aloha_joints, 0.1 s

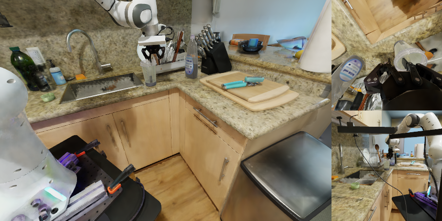R joints 22 26 -13 -97 16 135 -36, 709 143 301, 20 13 -97, -57 82 -1, 47. Camera 49 -433 513, 66 52 -55, 59 -81 -6
[0.381, 0.453, -0.236, -1.696, 0.288, 2.351, -0.622, 0.52]

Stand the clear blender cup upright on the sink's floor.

[0.368, 0.452, -0.220, -1.717, 0.316, 2.395, -0.655, 0.30]
